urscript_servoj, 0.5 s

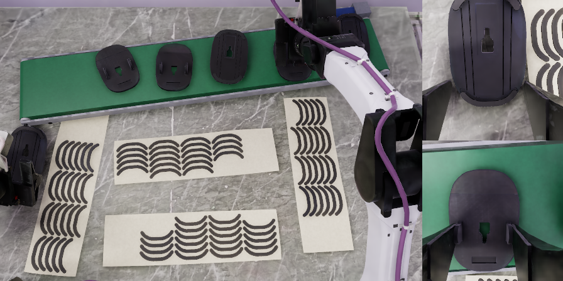R joints 11 132 105 -21 3 3, 572 -202 54, 67 7 -74, 12 -99 1, 64. L joints 32 72 18 10 31 28, 272 384 26, 80 -12 -59, -16 -99 -1, 85. Camera 2 -5 863, 39 -1 -92, 3 -100 2
servoj([0.1914, 2.3076, 1.8335, -0.3631, 0.0556, 0.0451]) # right
rq_move(65) # right
servoj([0.5554, 1.2536, 0.3064, 0.1757, 0.5454, 0.4844]) # left
rq_move(2) # left

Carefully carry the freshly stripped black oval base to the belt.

servoj([0.1875, 2.3033, 1.8406, -0.3828, 0.0393, 0.0429]) # right
rq_move(110) # right
servoj([0.5526, 1.2681, 0.3120, 0.1706, 0.5484, 0.4888]) # left
rq_move(41) # left
